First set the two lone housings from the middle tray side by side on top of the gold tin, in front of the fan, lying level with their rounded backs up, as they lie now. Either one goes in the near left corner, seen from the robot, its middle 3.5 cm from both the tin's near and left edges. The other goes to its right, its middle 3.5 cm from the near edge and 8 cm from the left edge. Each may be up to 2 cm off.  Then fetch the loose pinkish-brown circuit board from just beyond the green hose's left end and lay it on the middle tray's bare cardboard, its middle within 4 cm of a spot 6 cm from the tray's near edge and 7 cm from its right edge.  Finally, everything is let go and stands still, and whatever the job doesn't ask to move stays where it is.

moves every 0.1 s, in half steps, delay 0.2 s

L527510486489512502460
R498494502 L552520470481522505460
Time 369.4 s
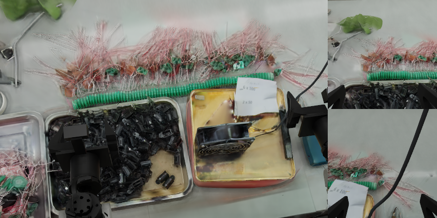C571 R580714336486538592599499515090e600702178 L458714317488538592599501513082e485702159

R499492504 L541514475485520506460
R500494502 L537514472483518507475
R498494502 L550520468478524508491
R498494502 L544510477485520504500
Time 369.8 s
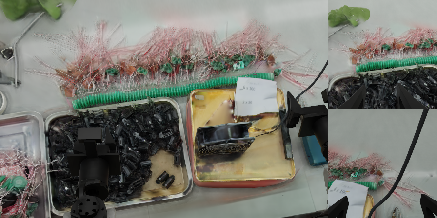C571 R580714336486538592599499515090e600702178 L465718312496548588600505501031e480701157

R500496502 L537510476485518506500
L546520467479522506500
L543512475485520504500
L537510476485518506500
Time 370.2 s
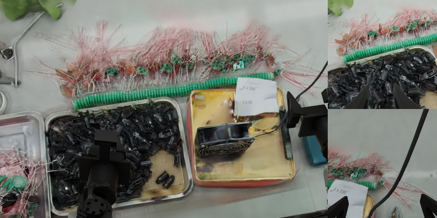C571 R580714336486538592599499515090e600702178 L476721307509559580599506484029e472700155

L544518469480522509500
L544512477485520506500
L534508479487520506500
L541512475482522509500
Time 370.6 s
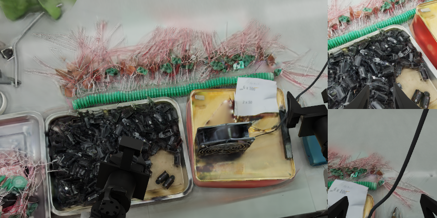C571 R580714336486538592599499515090e600702178 L486726300518570569595507469029e461698156

L542508479485520504500
L536508482487518506500
L541514475482522509500
L546512477481516503500e679526498
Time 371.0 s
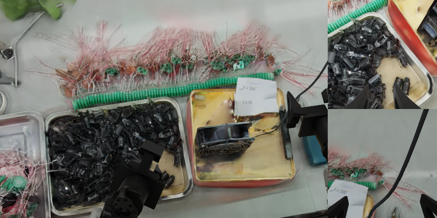C571 R580714336486538592599499515090e600702178 L491728297523576560589508456029e460699158

L564522468474520500500e664522512
L563532462469526505500e627518520
L549526472475520504500e592512520
L533534483484514501500e569506514
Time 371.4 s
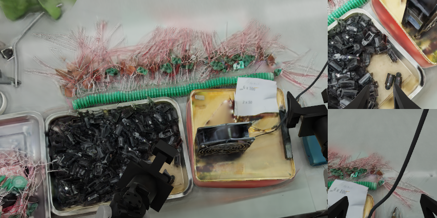C571 R580714336486538592599499515090e600702178 L500732291528585546582504443029e478702159

L518532501494506499500
L508532499496504499500
L502528498e544498503
L502520498498504502500e560496502
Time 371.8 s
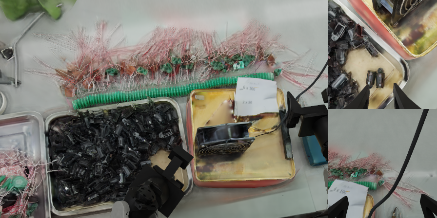C571 R580714336486538592599499515090e600702178 L504738290530587539579501438029e488703161

L506516499
L517514497497502495500
L507516495
L503516496496502499500e536496504
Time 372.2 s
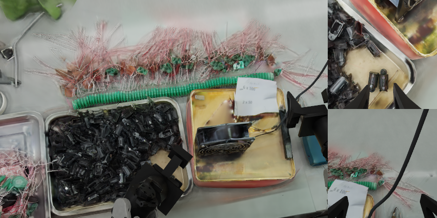C571 R580714336486538592599499515090e600702178 L504741291530588538577501437029e494703162

L503514496e540496505
L506508499
L513502496
L503502496
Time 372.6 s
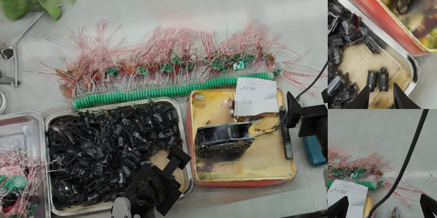C571 R580714336486538592599499515090e600702178 L504744291530588536577500436029e497703163

hold
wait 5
L502514500500500500491
L502526502500502500491
L500524500
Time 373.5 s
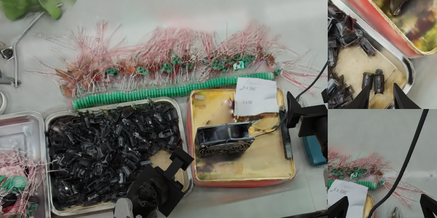C571 R580714336486538592599499515090e600702178 L505744290530588536577500436025e498702162

L500518500
L502516502
L502516502
L502514500
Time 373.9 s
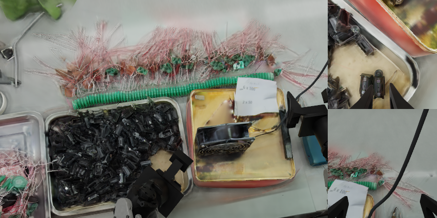C571 R580714336486538592599499515090e600702178 L504749290530588536576500435020e499702163

L502510500
L502504500500498500510
L502502500500498500510
L502500500500498500506
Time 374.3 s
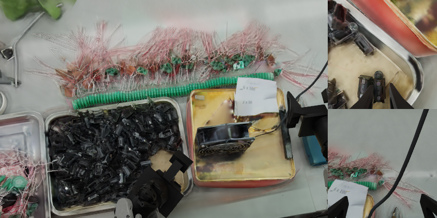C571 R580714336486538592599499515090e600702178 L505751290530588536576500435024e500702163

hold
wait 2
L499500504500500500508
L499500506500500500508
L499500506500500500505
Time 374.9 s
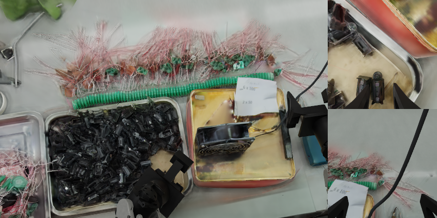C571 R580714336486538592599499515090e600702178 L505751290530588536576500436032e500702162

L499500506
L500506502500500500489
L498510502500500500489
L500508502500500500493
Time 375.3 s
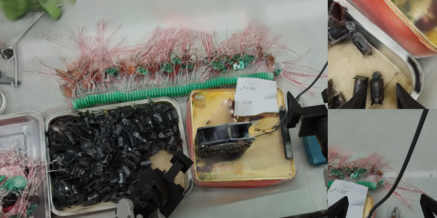C571 R580714336486538592599499515090e600702178 L505752290530589535576500436031e500702162

hold
hold
hold
L500498502500500500485
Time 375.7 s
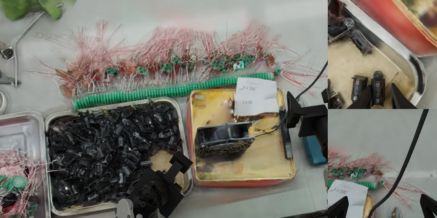C571 R580714336486538592599499515090e600702178 L505753290530589535577499436024e500702163

L500498502500500500485
L500500502500500500493
L500500500500500500494
L500500500500500500494
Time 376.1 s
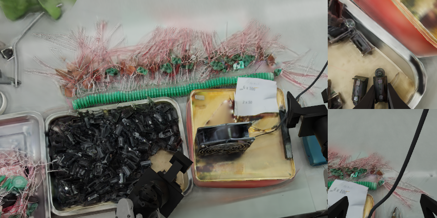C571 R580714336486538592599499515090e600702178 L505753290530589535577500436015e500702163

L500500500500500500494
L500488500508516499504
L502476502514530498500
L496472501516536499500
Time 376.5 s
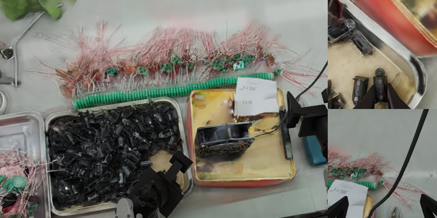C571 R580714336486538592599499515090e600702178 L505753291532588536574500433015e498703163

L487468506520536501500
L493466505520536499500e417506500
L497468504518536499500e418504504
L501466504518538501500
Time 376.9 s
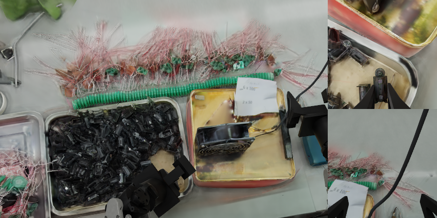C571 R580714336486538592599499515090e600702178 L506746291544582538556509417015e487703162

L507460509518536501500
L519456509518536499500
L523458510520538499500
L541472507512524500500
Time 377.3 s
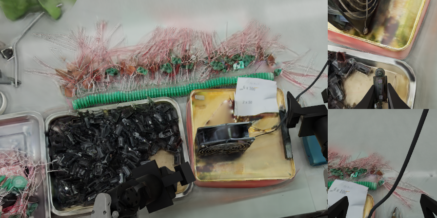C571 R580714336486538592599499515090e600702178 L508739293554576536533520408015e476704165

L558484508506510501500
L570488506
L572490508
L561494508e520506514
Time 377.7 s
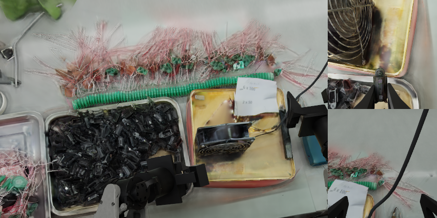C571 R580714336486538592599499515090e600702178 L519735294558574533521525406015e474706168

L552496507e514504513
L539498507
L525502506
L524506504
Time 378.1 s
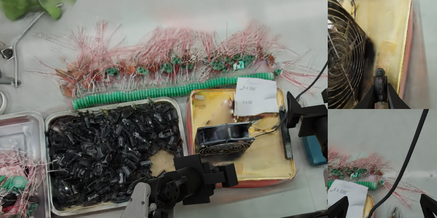C571 R580714336486538592599499515090e600702178 L531734294559574533521526406015e478706170

L520510503
L514512502
L510512502
L512510502
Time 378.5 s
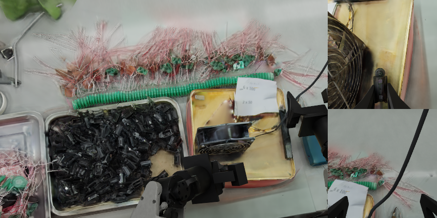C571 R580714336486538592599499515090e600702178 L535736295558574533522526406015e481707171

L512510502
L512508502
L508506503
L502504502
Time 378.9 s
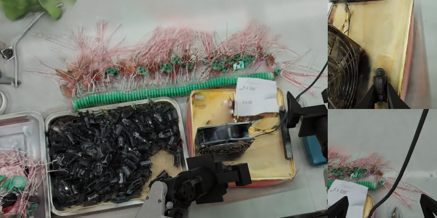C571 R580714336486538592599499515090e600702178 L537738295558574533522525406015e482707171

L500500502
hold
hold
L498500502500502502514
L498500502500502500514
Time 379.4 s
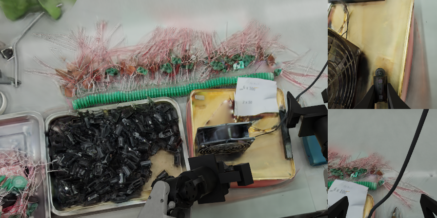C571 R580714336486538592599499515090e600702178 L538738295558574533522525406015e482707171

L500500500500500500510
L501502496
hold
hold
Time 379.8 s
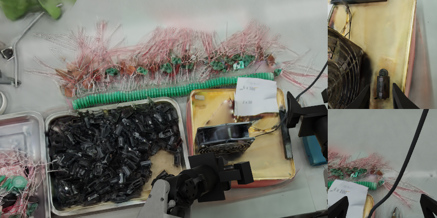C571 R580714336486538592599499515090e600702178 L538737296558574534522526406027e482707172

L482478497500498502500
L467454492497498504500
L440460494491492507500
L425482497486486510500
L431498498486484512500
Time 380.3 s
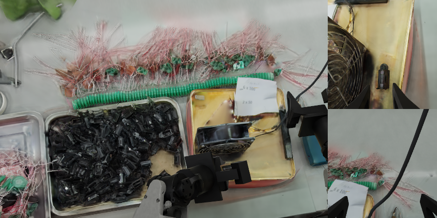C571 R580714336486538592599499515090e600702178 L532731294557576532523523405027e480707172

L436498497486486512500
L431494498484486509500
L433494503486486510500
L436498509485484514500e457504527
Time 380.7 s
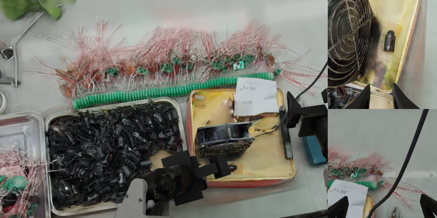C571 R580714336486538592599499515090e600702178 L518732293547584527533512406027e476707173

L445502511481482515500e457506539
L442508517479480517500
L446512521479478515500
L467510513488488508500
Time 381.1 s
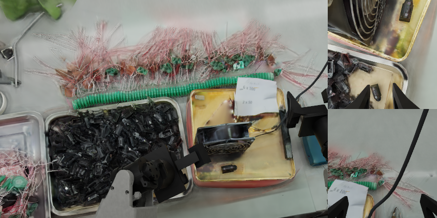C571 R580714336486538592599499515090e600702178 L505733295534592520546502411027e469708179

L486520508497496504500
L496530501e532502491
L501536496496500501500e540502489
L507530495
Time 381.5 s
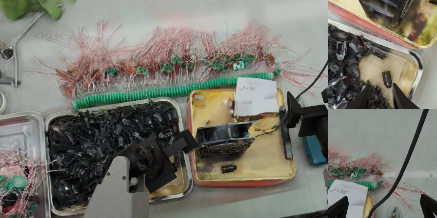C571 R580714336486538592599499515090e600702178 L500737297529594518550502413027e469709183

L509522497
L500518500
L500516500
L502516498e527500495
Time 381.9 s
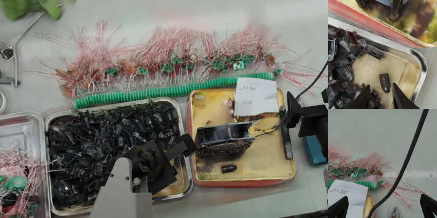C571 R580714336486538592599499515090e600702178 L501741297529594517550501413027e473709182

L502516498498498500500e532500493
L505514497
L506508499
L502504498
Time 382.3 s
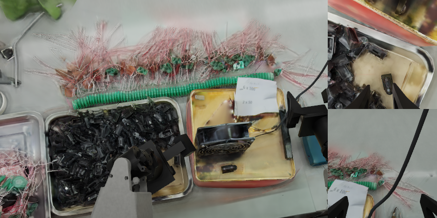C571 R580714336486538592599499515090e600702178 L501744297529594517551500414027e476709181

hold
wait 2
L507516495
L512532492
L512540490
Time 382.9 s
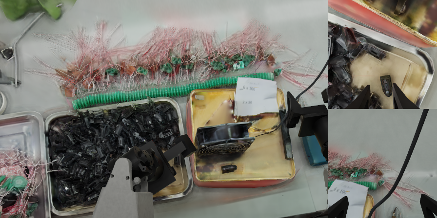C571 R580714336486538592599499515090e600702178 L501745298528594518551501414027e477709181

L510540491
L503528496
L502518498e519500495
L500508500500500498482e517500497
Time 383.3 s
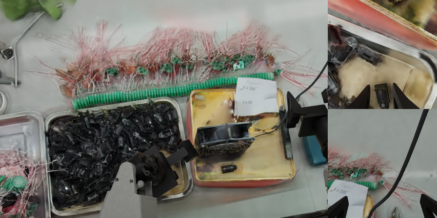C571 R580714336486538592599499515090e600702178 L502752296528594517550500414027e479709179

L502502500500500498482
L502500500500500500490
L500500500500500500493
L498500500500500500493
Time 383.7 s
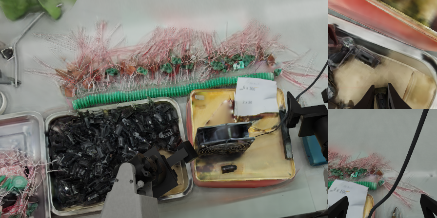C571 R580714336486538592599499515090e600702178 L502753296529594517551500414017e481709178

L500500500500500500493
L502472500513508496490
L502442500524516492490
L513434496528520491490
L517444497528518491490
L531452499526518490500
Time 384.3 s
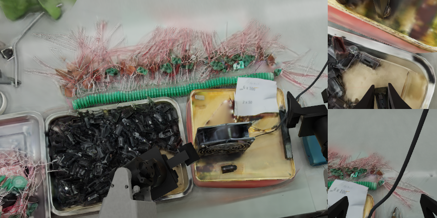C571 R580714336486538592599499515090e600702178 L504745297535590527543510410014e481708175

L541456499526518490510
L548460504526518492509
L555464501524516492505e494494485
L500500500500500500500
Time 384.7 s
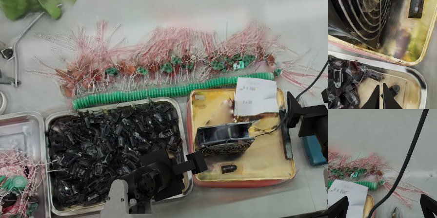C571 R580714336486538592599499515090e600702178 L512736298545581538532525409008e480707170

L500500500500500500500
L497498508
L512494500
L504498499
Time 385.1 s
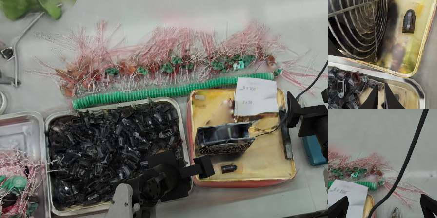C571 R580714336486538592599499515090e600702178 L515735298547579540531528409008e480706168

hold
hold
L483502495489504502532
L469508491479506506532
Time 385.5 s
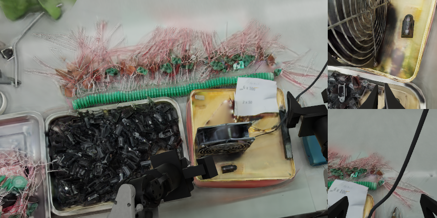C571 R580714336486538592599499515090e600702178 L515735298547578540531528409008e479706169

L462506500480504509518
L472502509491502507500
L479504503491502505500
L482506497489502504500
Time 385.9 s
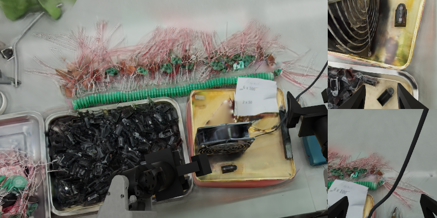C571 R580714336486538592599499515090e600702178 L510735297546584528526518405038e475708174

L478510496489502504500
L478508498491502505500e454500519
L479504503491502505500e447500523
L478504500491504507500
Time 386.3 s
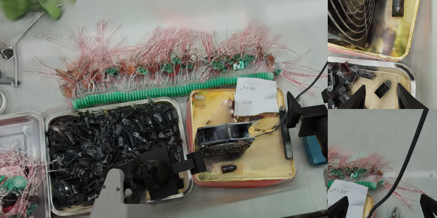C571 R580714336486538592599499515090e600702178 L508737295546586521525511404038e471708177

L482504501493502505500
L492502501
L496502499e479498505
Le481498505
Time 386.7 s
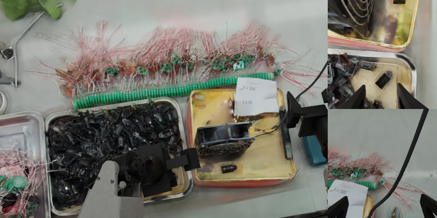C571 R580714336486538592599499515090e600702178 L505737295544588517523507403038e465708180

L496502499
L495502505
L495502503
hold
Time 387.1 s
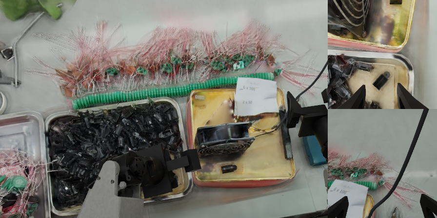C571 R580714336486538592599499515090e600702178 L506737294544588516522506403038e463708180

hold
hold
L500500500501514506488
L502500500500528510488
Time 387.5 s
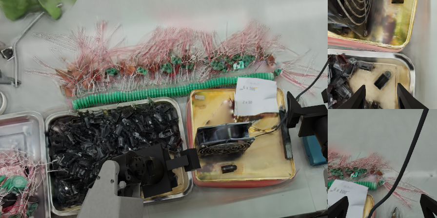C571 R580714336486538592599499515090e600702178 L505737294544589516523506403038e462708182

L498500502502534514493e423490550
L493498505504532515500e414486552
L489500502502536514500
L489500504502536514500
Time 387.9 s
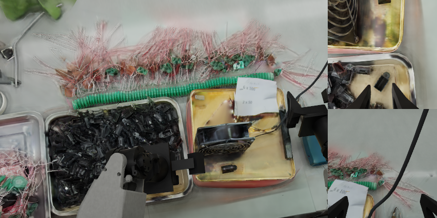C571 R580714336486538592599499515090e600702178 L507738294538592507499508400026e452706189

L495498505502534513500e434480556
L502498500502534513500e429476559
L487500502506528521500
L478502512511520528500
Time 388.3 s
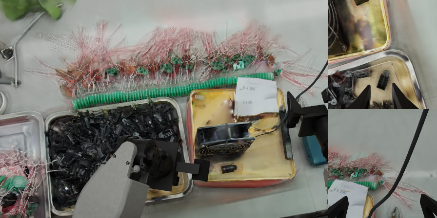C571 R580714336486538592599499515090e600702178 L509738292533594499476507403026e442704197

L491502505511520528500e455478547
L504502499511520528500e455476551
L489502502513518531500
L481496519515514531500
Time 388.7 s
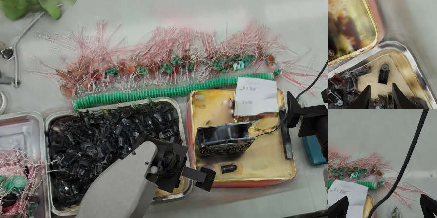C571 R580714336486538592599499515090e600702178 L508740292514599502461507408026e434700206

L497506508507510517500
L504516499501504504500e478486523
L500516500e474482520
L494518497
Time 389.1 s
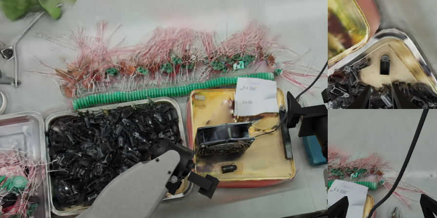C571 R580714336486538592599499515090e600702178 L506741295502600510454509412026e430698212

L488512510
L498514502
L501516496500502502500e485490514
L503512496e481486519
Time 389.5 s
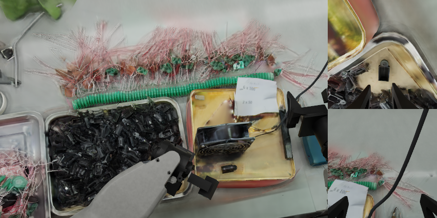C571 R580714336486538592599499515090e600702178 L505744295501600509454509412026e427696214

L496506499
L492496513
L497498504
hold
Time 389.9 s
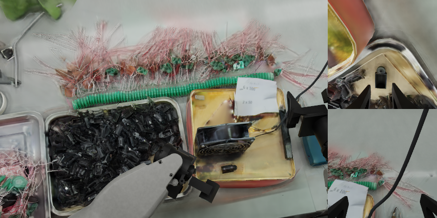C571 R580714336486538592599499515090e600702178 L505745294500600509453508412026e425695215

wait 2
L500516498501502506500
L500530498502502511500
L504536499501502508500
L508528501e500498512
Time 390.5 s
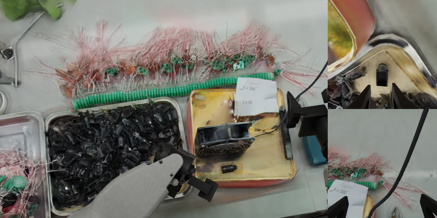C571 R580714336486538592599499515090e600702178 L504749294496599510452507412026e426695216

L508514503e493494515
L499510504
L493512505
L498510502500498500484
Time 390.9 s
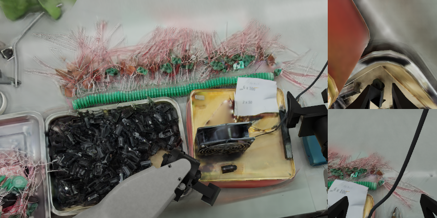C571 R580714336486538592599499515090e600702178 L505752294495599510451506413026e426695217

L500504500500500498484
L502500500500500498492e495496507
Le495496507
hold
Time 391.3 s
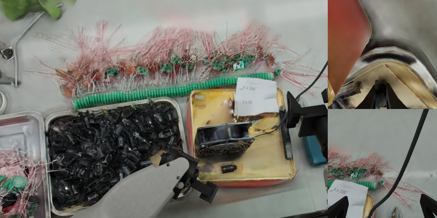C571 R580714336486538592599499515090e600702178 L505753295495599511452507413012e426695218

hold
L500492500
L500486500
L500482498
L500478500
